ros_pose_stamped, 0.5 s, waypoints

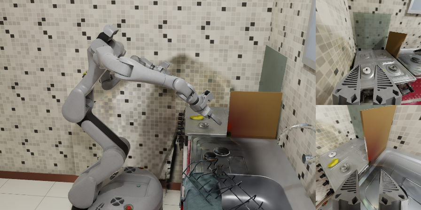R 665 -163 146, 51 53 -68, 65 -75 -11, 82. L 453 330 223, 91 -12 -40, -13 -99 0, 53. Base. Camera 536 -1796 825, -12 93 -34, 99 13 0
right_pose: {position: {x: 0.6648, y: -0.1631, z: 0.1459}, orientation: {x: -0.866, y: -0.299, z: -0.356, w: 0.185}}
right_gripper: {position: 0.0822}
left_pose: {position: {x: 0.4527, y: 0.3301, z: 0.2228}, orientation: {x: 0.835, y: -0.054, z: 0.547, w: 0.036}}
left_gripper: {position: 0.0533}
base: {forward: 0.0000, left: 0.0000, turn_left: 0.000}

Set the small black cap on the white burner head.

right_pose: {position: {x: 0.6443, y: -0.3186, z: 0.0666}, orientation: {x: -0.866, y: -0.276, z: -0.391, w: 0.144}}
right_gripper: {position: 0.0826}
left_pose: {position: {x: 0.4527, y: 0.3301, z: 0.2229}, orientation: {x: 0.835, y: -0.054, z: 0.547, w: 0.036}}
left_gripper: {position: 0.0529}
base: {forward: -0.0003, left: -0.0003, turn_left: 0.000}
